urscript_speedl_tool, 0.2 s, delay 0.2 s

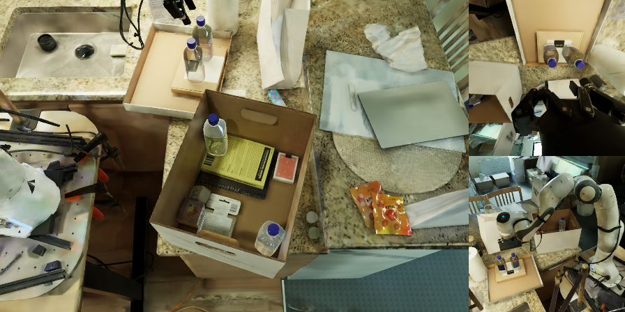R -128 673 799, 33 94 -3, 18 -3 98, 58. Camera 976, 1 89 45, 100 -1 0

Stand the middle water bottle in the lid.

speedl(in_tool([0.002, 0.000, -0.001, 0.00, 0.00, 0.00]), a=5)
rq_move(89)
